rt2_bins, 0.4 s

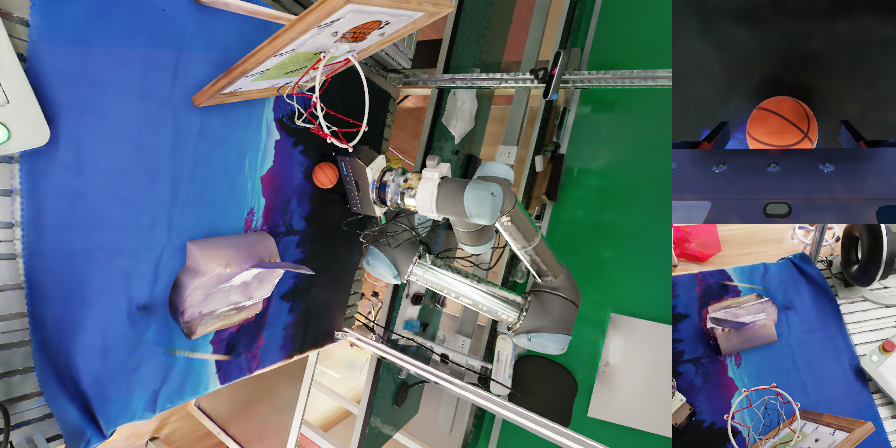R 308 -60 42, 0 0 -100, -62 79 0, 94. Camera 990 -37 579, -81 10 -58, -59 -18 79

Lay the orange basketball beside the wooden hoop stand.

0 127 128 127 128 127 128 136
